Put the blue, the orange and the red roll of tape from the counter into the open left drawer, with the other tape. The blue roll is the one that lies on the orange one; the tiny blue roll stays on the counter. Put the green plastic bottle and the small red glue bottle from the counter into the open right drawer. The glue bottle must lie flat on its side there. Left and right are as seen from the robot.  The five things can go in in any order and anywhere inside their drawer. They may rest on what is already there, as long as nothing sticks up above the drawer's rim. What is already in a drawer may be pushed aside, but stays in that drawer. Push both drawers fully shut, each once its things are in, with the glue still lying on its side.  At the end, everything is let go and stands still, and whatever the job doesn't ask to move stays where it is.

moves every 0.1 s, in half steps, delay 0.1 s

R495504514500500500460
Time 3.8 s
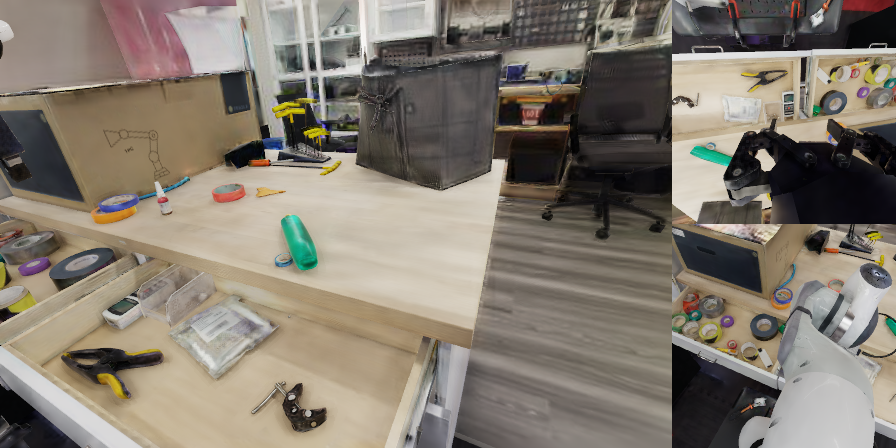C526 R372528369491597520414482548089e326435252

R490510527498502500460
R477524568496504498464
R466534605494506498474
R455546644492510499484
R449556671488512499494
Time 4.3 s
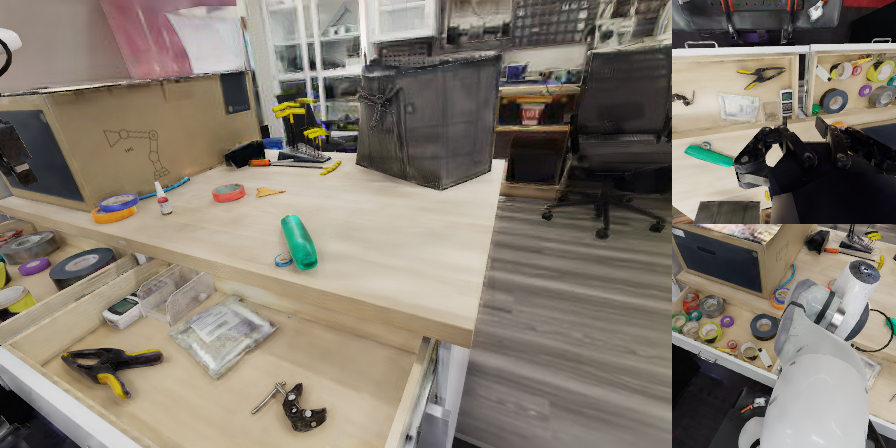C526 R368532379493598519414484549048e329434262

R448562685486514499500
R449566693484514499500
R453568694482516497500
R457568696482516497500
R457568696484516495500
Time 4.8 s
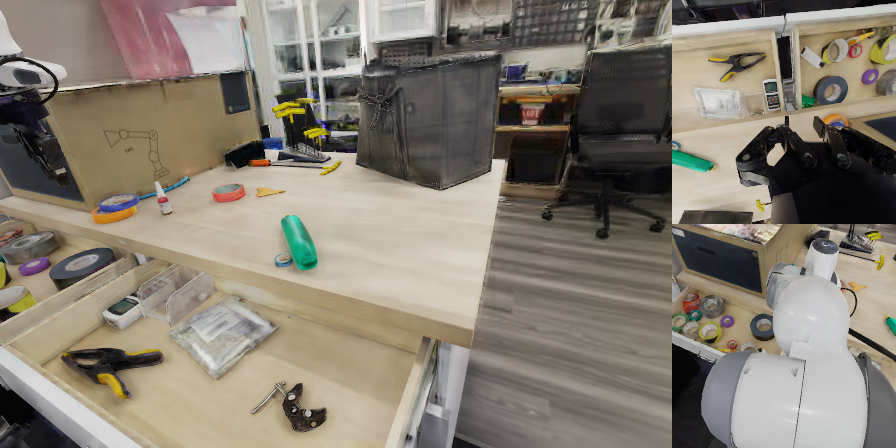C526 R357542409496599512418490557048e337433293

R455568696484516495500
R456568686482516495500
R456566682482516497500
R468574649486514497500
R479584618488512497500
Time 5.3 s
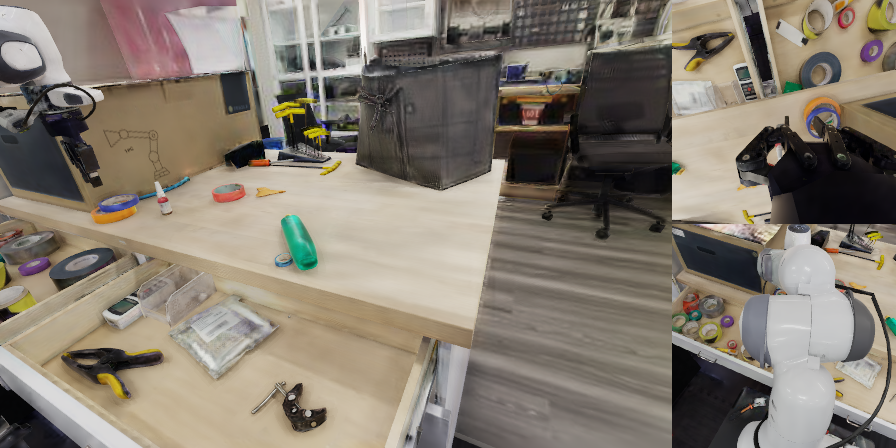C526 R346555440498600505423496564048e342444323

R494576573490508497500
R505560542490506497500
R510530523494504494500
R511508513494504494500
R508494505496504494500
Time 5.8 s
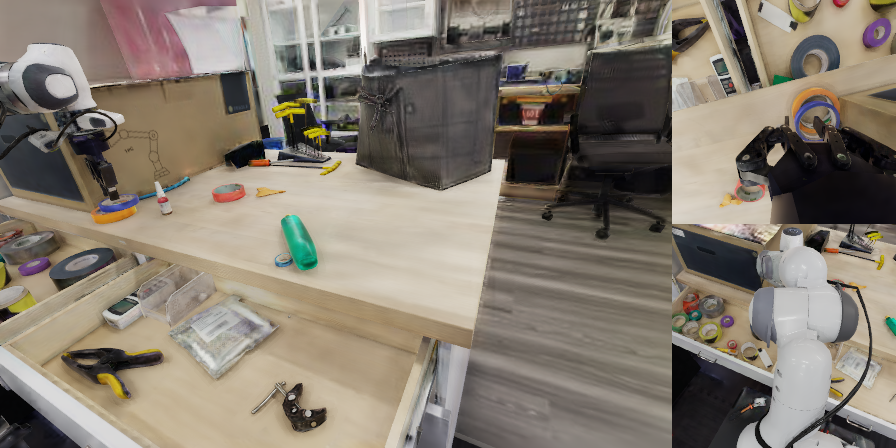C526 R345567449498600502424497565048e344455337

R508492501496504494500
R508494499496504494500
R508496497496502494500
R506498500
R504500502
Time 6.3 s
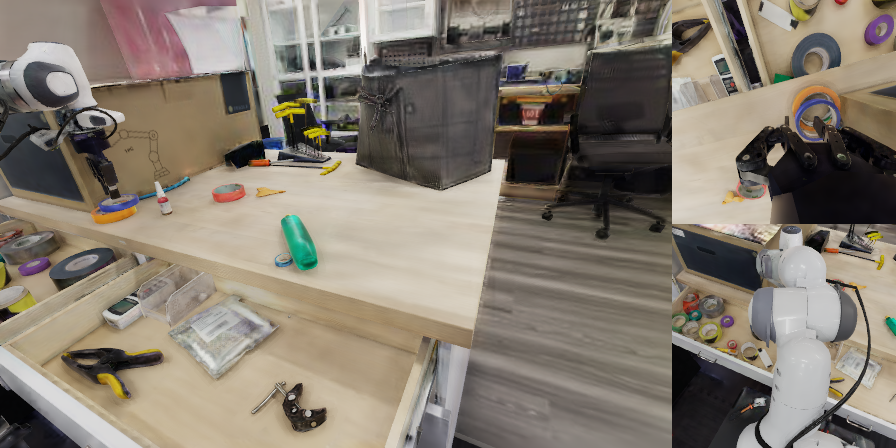C526 R345565449500600500425500566048e343455337

hold
hold
hold
hold
hold
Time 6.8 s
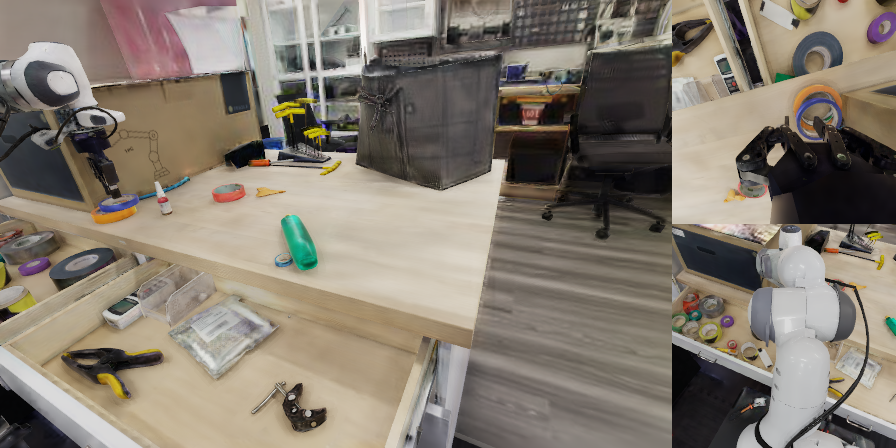C526 R346566449501600500425501566048e343456338

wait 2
R498510502
R498524504
R498552506
R499574508
R501576510
R501568510
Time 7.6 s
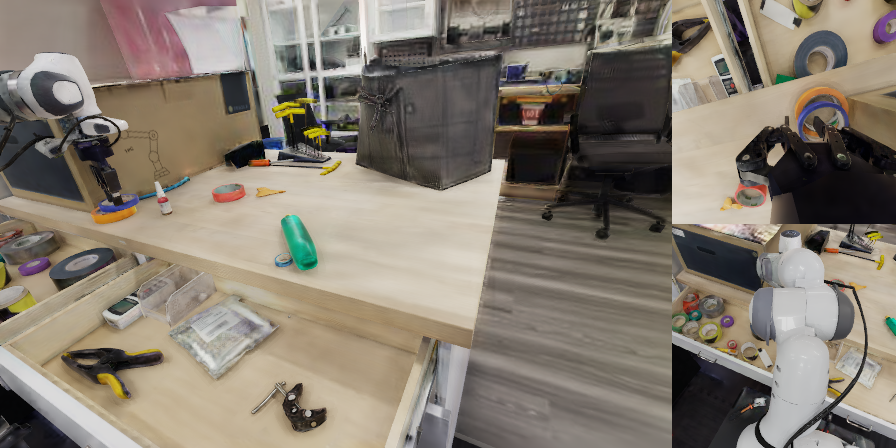C526 R346572449501600498425502566048e343458340

R501550508
R501534508
R499518508
R499508508
R500502506506502500460
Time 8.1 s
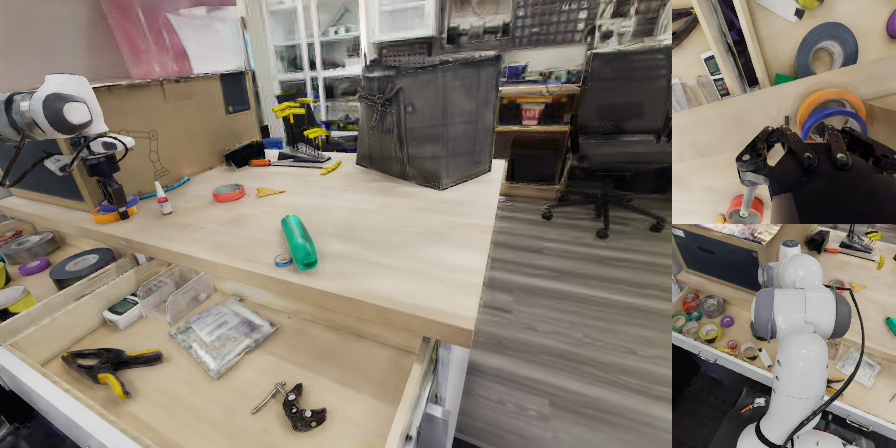C526 R346581449500600498425502566048e344462343

R500500506504502500460
R500500506504502500460
R500502504504500500466
R500502502502500502476
R500504498502500502483
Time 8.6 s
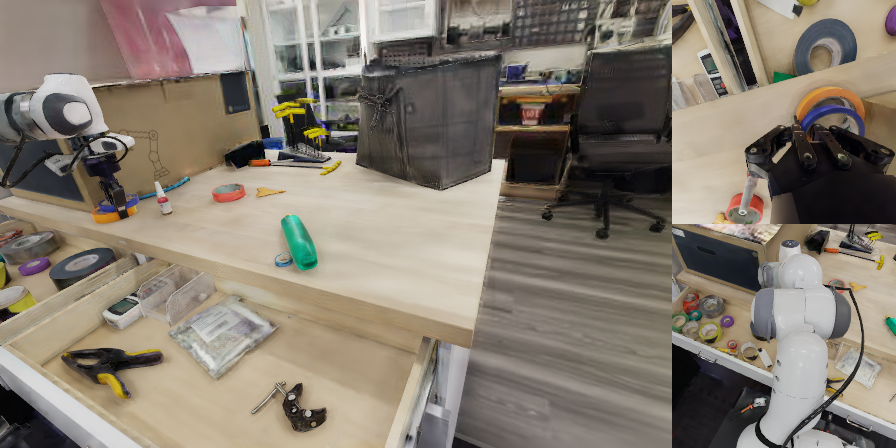C526 R346581450501600500425501566018e344462343

R500490496500500500483
R500476496500500500483
R497442486500502500490
R496410478500506500490
R485408443498510500490
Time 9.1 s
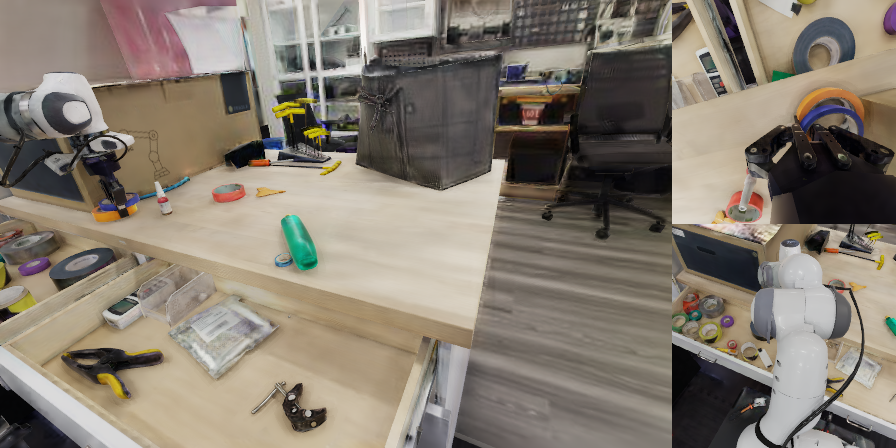C526 R346578451501600501426500567017e343460341

R475418406496512502490
R453452357496518502490
R436480326496522502490
R402500329498526502490
R377510341498528502490
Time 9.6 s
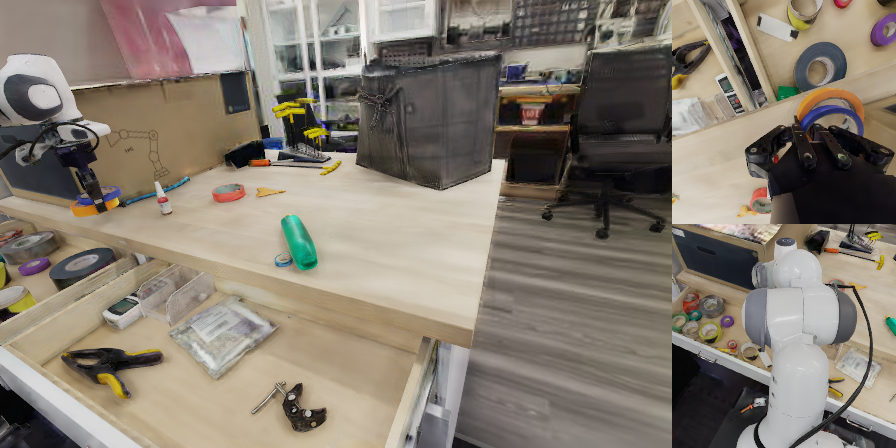C526 R340571437502600500432501574017e340450332

R351512387500530504490
R336512429500530504490
R327512471502530504490
R325512498500532504490
R329526515500530502490
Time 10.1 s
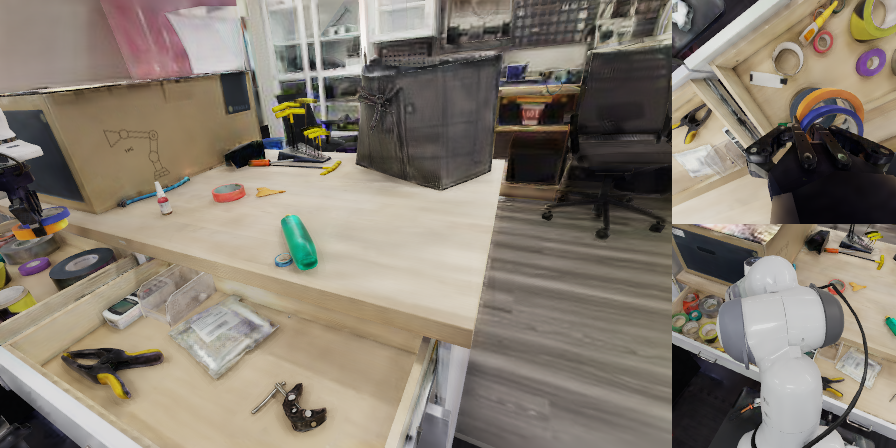C526 R308577421501600500449501586017e330446326

R334540529500530502490
R356574537500528502490
R379604540500526500490
R423618536498520500490
R454620532498516500490
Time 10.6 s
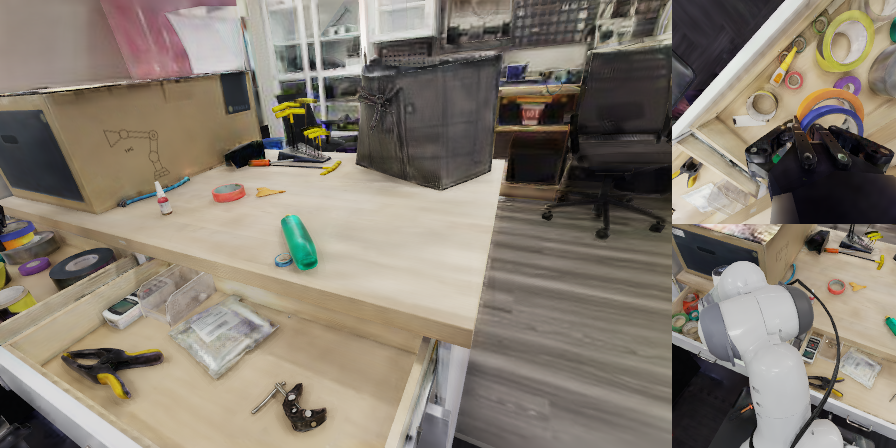C526 R281590422500600500464500593017e320454334

R482608527500510500490
R496592524500506500490
R500580520
R499572518
R497558514
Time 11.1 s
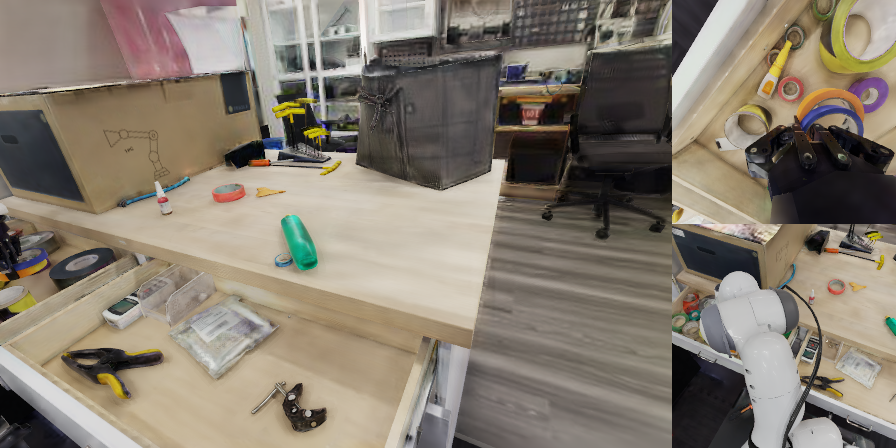C526 R280608423500600499468501595017e316465343

R499548512
R499534510
R499526510
R497516510502500498485
R495510508502500498485
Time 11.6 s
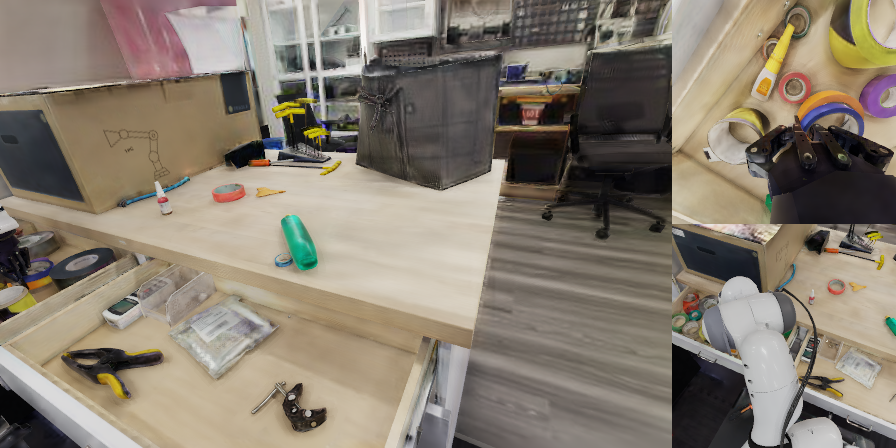C526 R281617423500600499468501595016e315471346

R495502510502500500485
R495500510
R495498508
R497498508
R497498508
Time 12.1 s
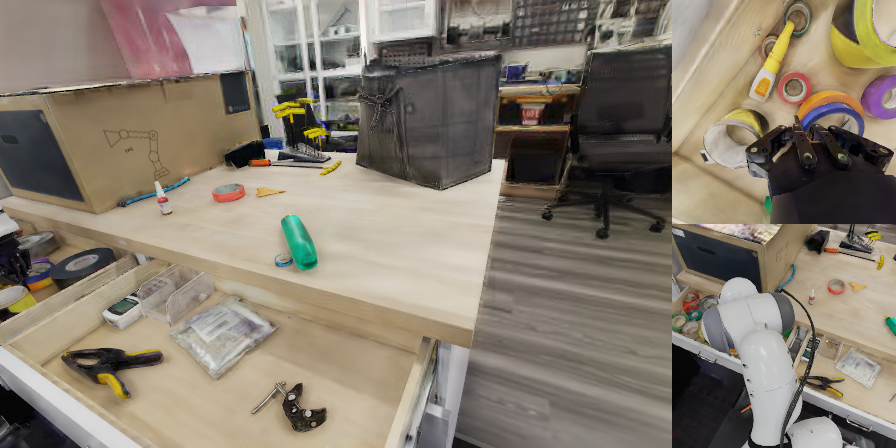C526 R280618424500600500468500595016e314472347

R496498506
hold
hold
hold
R500500496
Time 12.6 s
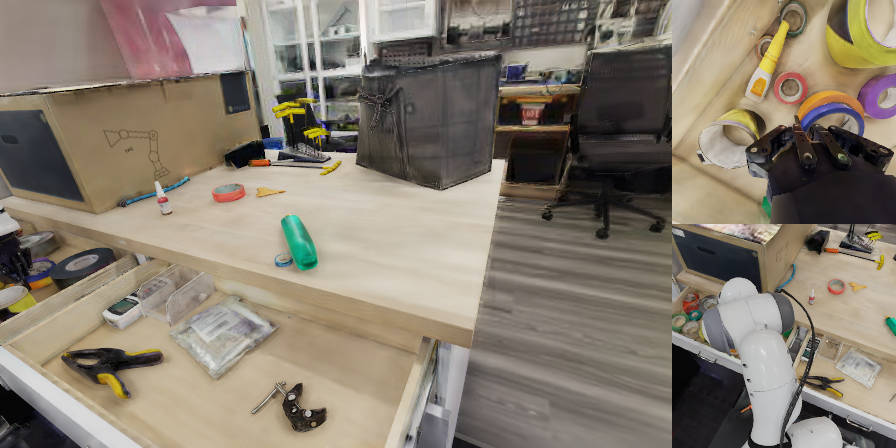C526 R280618425500600500468500595016e314472347

R500500496
R500500496
R500498496
R500498496
R500498496
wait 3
R500498498498500500519
R500498498498500500519
R500498500498500500519
R502498500500500500509
hold
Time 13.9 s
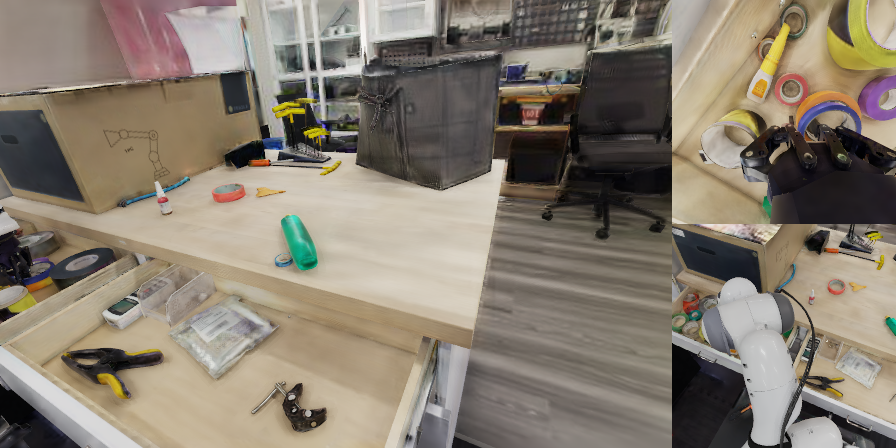C526 R280617425500600500468500595035e314472347

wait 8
R500484498
R500468498
R502420498500500498526
R506378496502500496526
R534350497505498488522
R564338495508494479512
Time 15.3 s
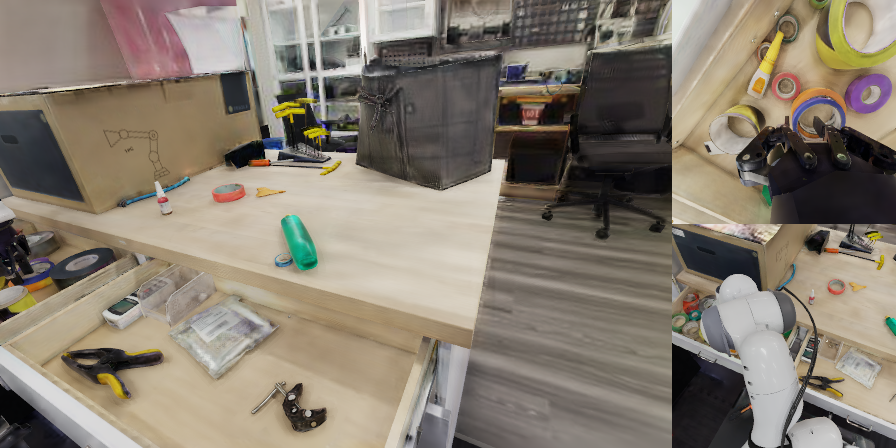C526 R280605427502600501468499595057e315466343

R610354499512492469500
R645374503515492463500
R661390507517492459500
R665400509519490456500
R663400511518490454500
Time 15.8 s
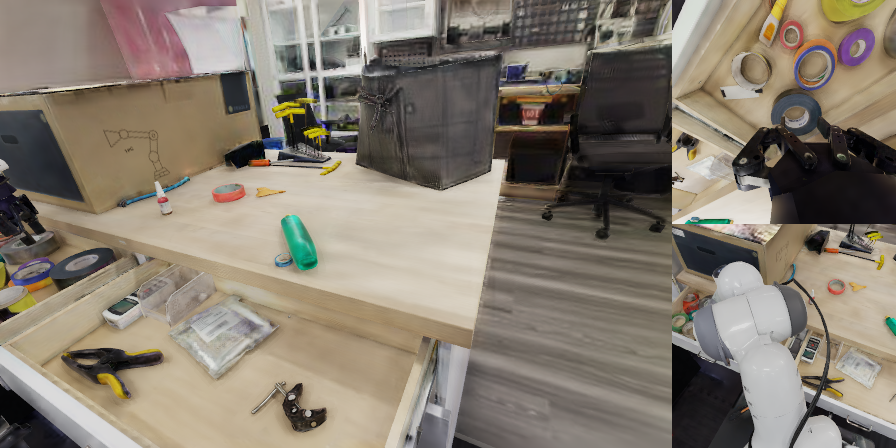C526 R306581432524596512461498592061e319451331

R657400512518488454500
R654398514518488454500
R652396514519488456500
R648400514519490460500
R642404515517490465500
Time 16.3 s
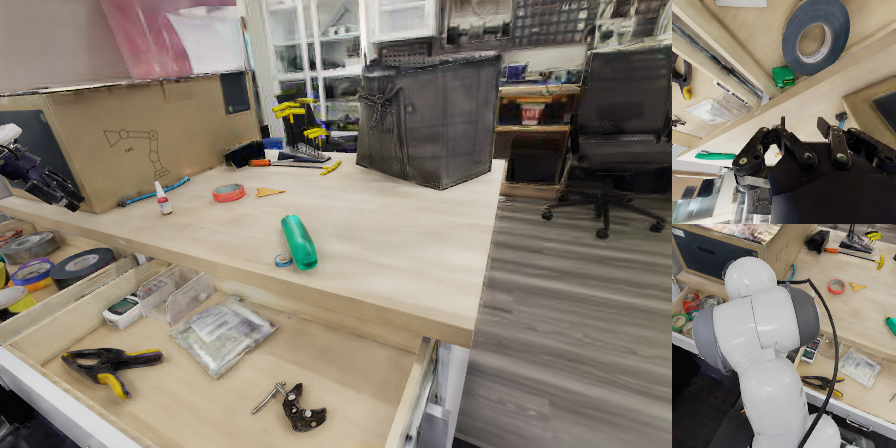C526 R335564438549584526454499589061e322445324

R624440518514492473500
R604472522510492479500
R566504521507492487500
R538524521506492494500
R512526519504494498500
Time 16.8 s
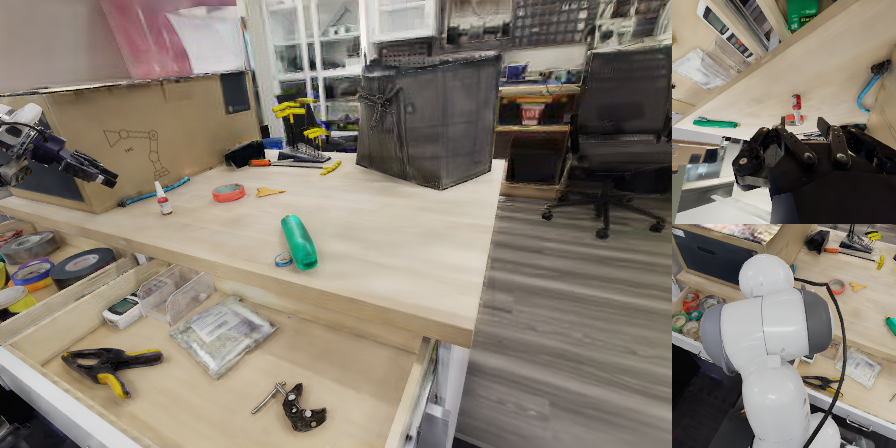C526 R360554441562571534451501587061e326443321

R497522516
R491514517
R491508517
R491506517
R491506517
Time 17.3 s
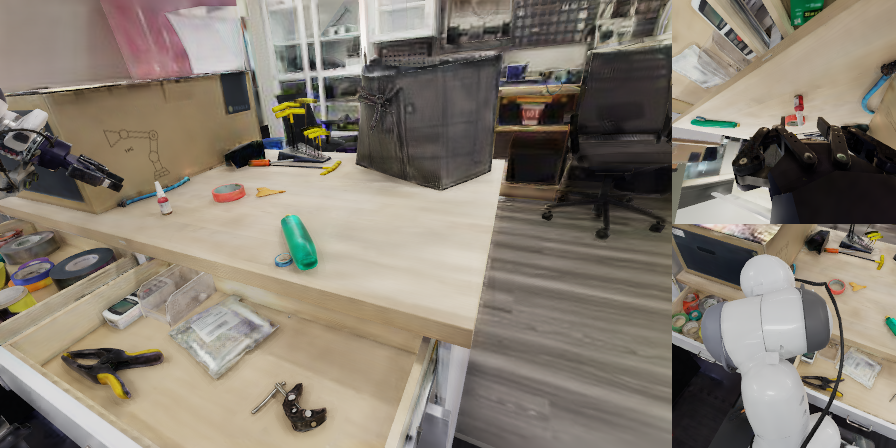C526 R361556441562571534450501587061e326444323

R493504515
R495502512
R497500510
R498500506
hold
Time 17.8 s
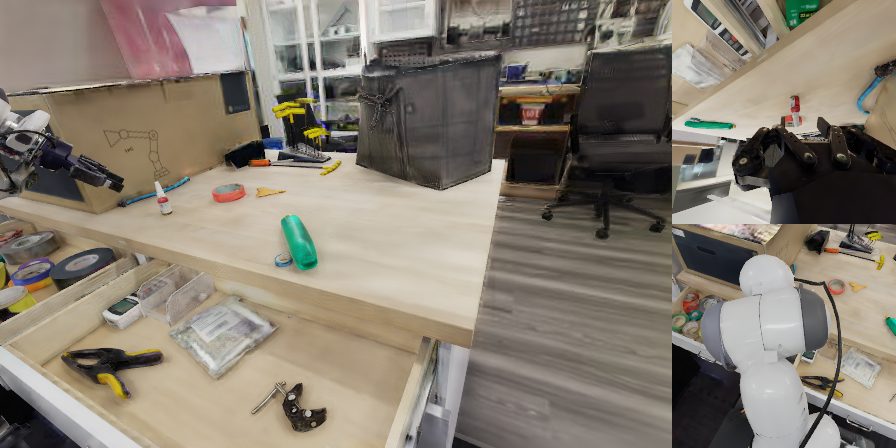C526 R360557443561571536449500586061e325444324

hold
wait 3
R509510507
R519518515
R538542527
R555562538
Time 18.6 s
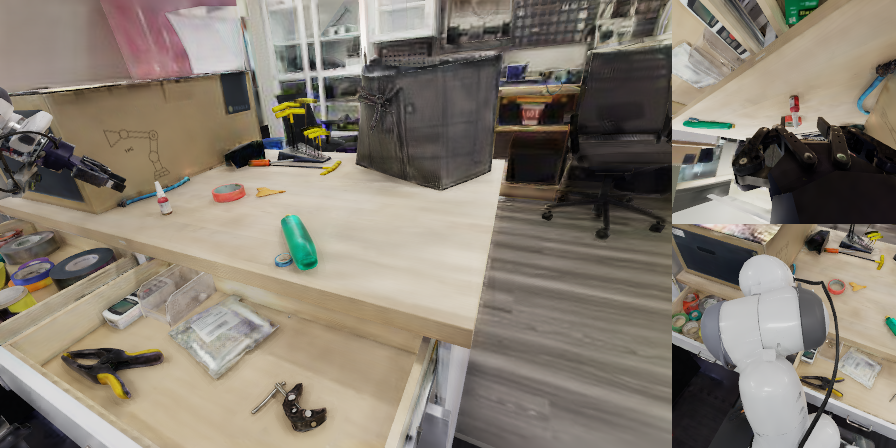C526 R361558444561570536449500586061e325447327

R568580545
R574588548
R566578545
R553566540
R537546531
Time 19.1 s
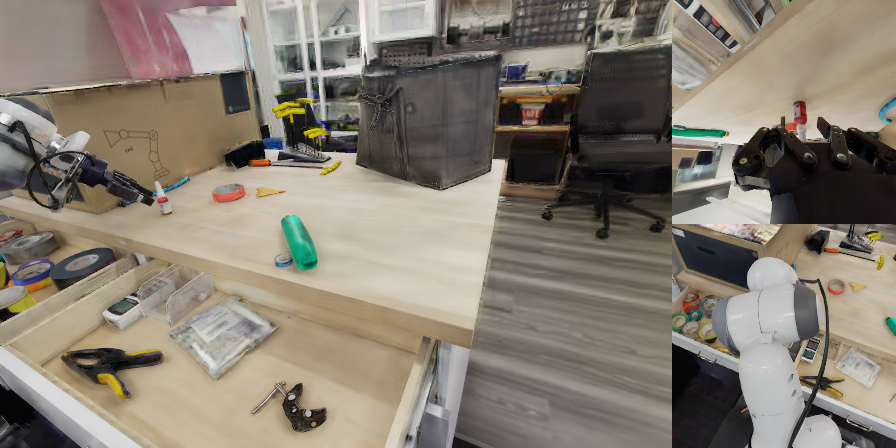C526 R372571449561571535449501586061e325454336

R526534526
R515518517
R511510511
R507504508500500500460
R506502506500500500460
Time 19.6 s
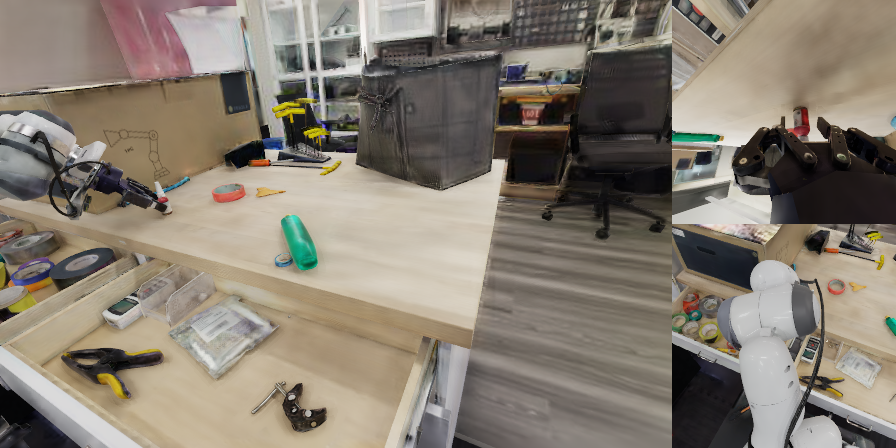C526 R376576453562570536449501586057e325459341

R506502504500500502460
R506502502500500502460
R504502500500500502464
R502504500500500502473
R498504500500500500474
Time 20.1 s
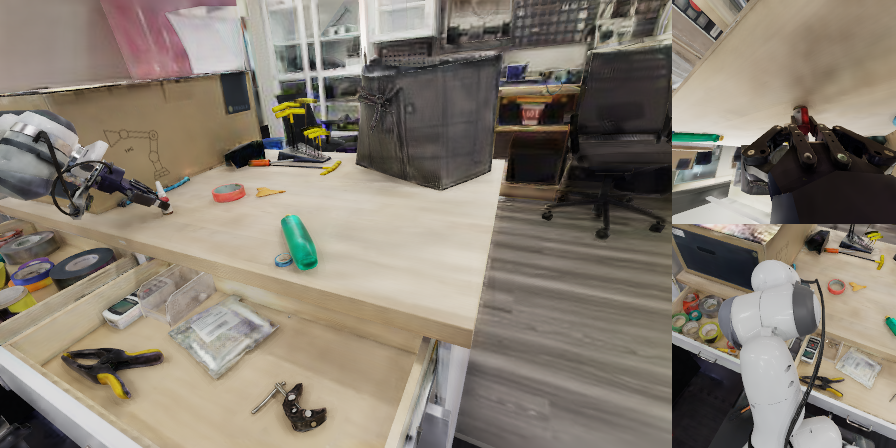C526 R377576453561570536449500586027e326459341

R496504500500500500474
R496504500
R496502498
R496502498
R496502498
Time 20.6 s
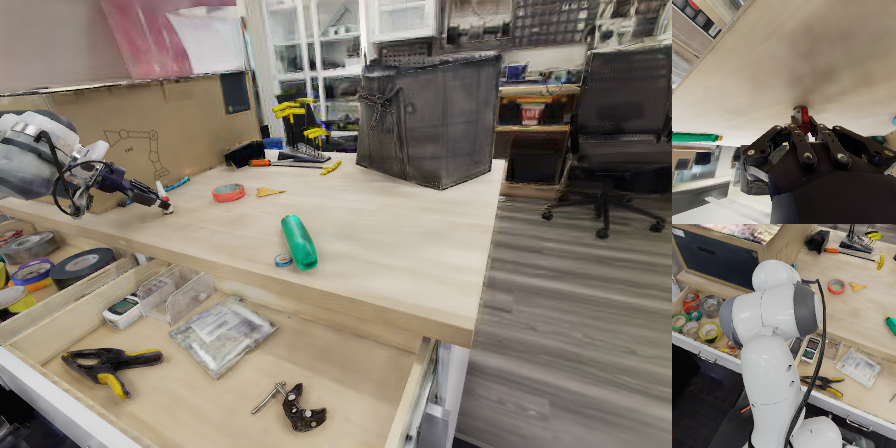C526 R377576453561570536449500586027e327459340

R498504498
R498504498
R500502496
R500502496
R500486496
R500470496
R503438488496502506490
R506406477495502512490
R523406438490504521490
R536420397486504527490
R548458346483506537490
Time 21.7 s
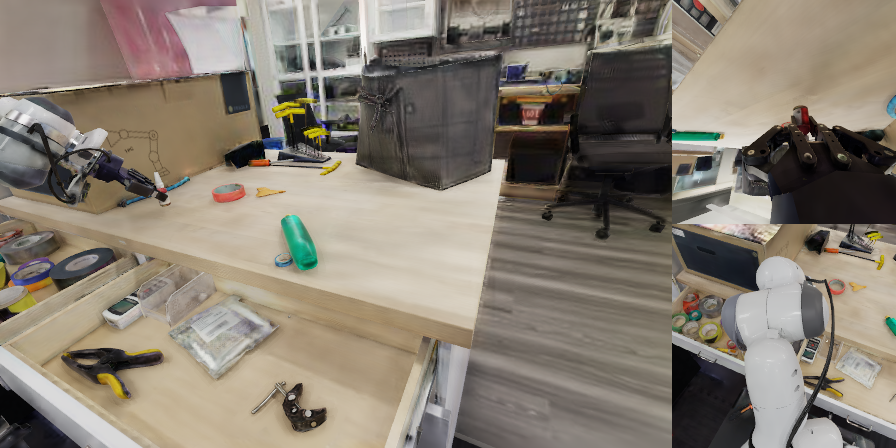C526 R379568451557575534452497588027e331454335

R551486311480506546490
R548502296478504556490
R546506290481504562490
R542502292481504564490
R542500296483506566490
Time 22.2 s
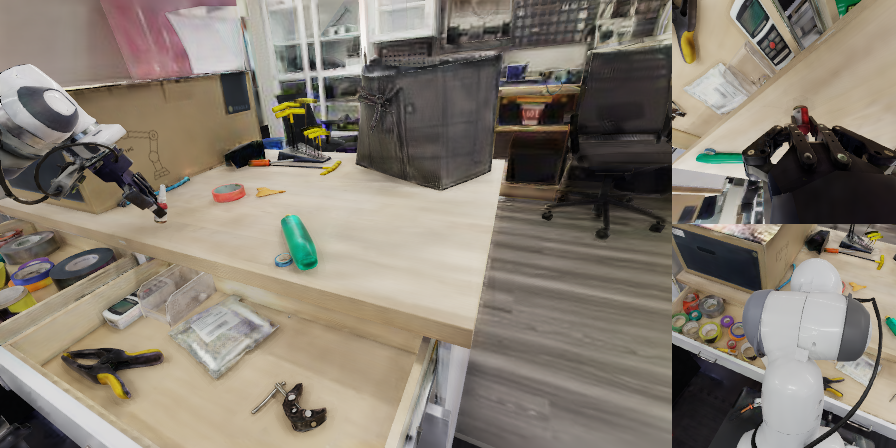C526 R392572419531594517461496592027e344443320

R540498298483506566490
R540500300483506566490
R539500304483506566490
R537502312485506567490
R540502318485508567490
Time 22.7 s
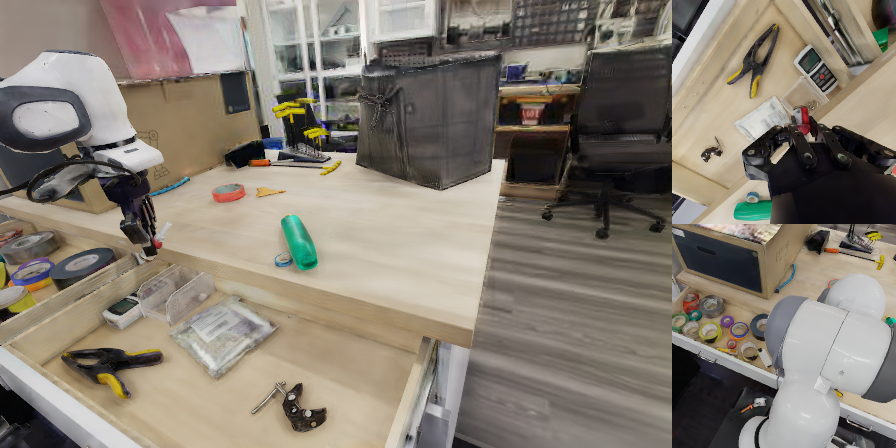C526 R401576386494600503471496595027e352438309

R544504324487508565490
R553506331489510563490
R560516339489510561490
R559546355488510557490
R558574371490510555490
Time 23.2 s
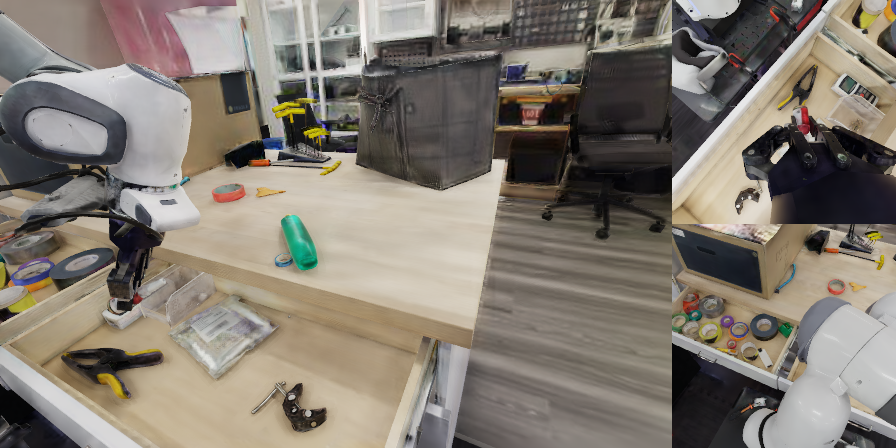C526 R411579346452587491480499598027e366443307

R545604412492508547490
R536624445493506541490
R525620480496504530490
R518608501500502522490
R515594513503502512490
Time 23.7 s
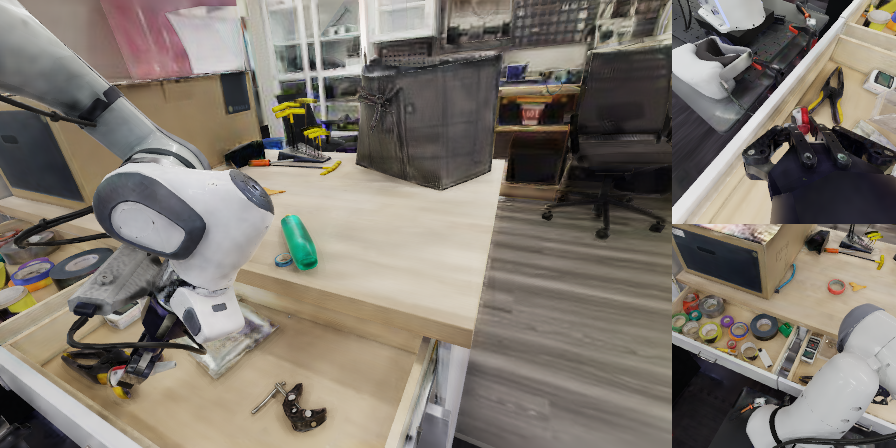C526 R414601331432572488485503599027e384459316

R515584517504500506490
R515566517506502504490
R517552515508502499490
R519540513510502497490
R519532511510502497490
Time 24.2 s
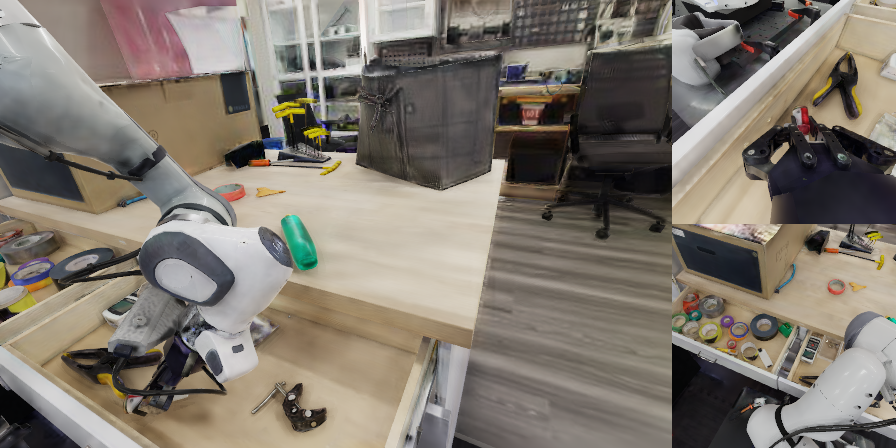C526 R413614332429569486485504599027e391471321

R519518511508502497490
R519508509508502495490
R521502508508502495490
R519498507508502495490
R519498507508504495490
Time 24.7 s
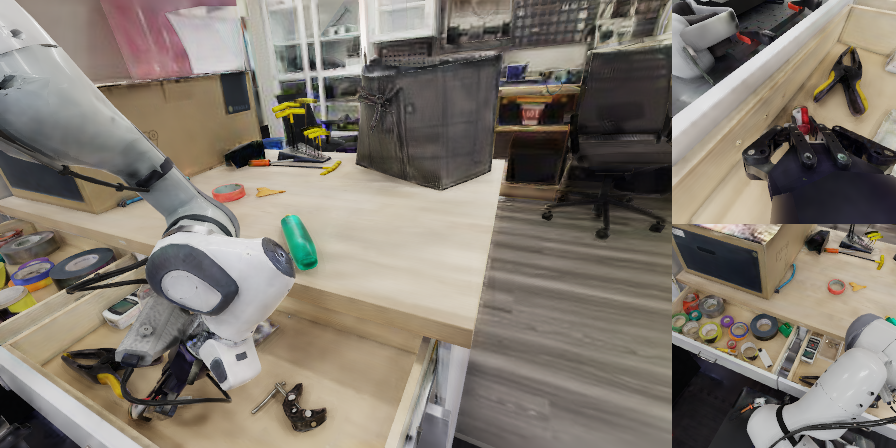C526 R413617333429569486484503599027e392474322

R519498507508504495490
R516496503508502497490
R512496499
R508496497
R502496498
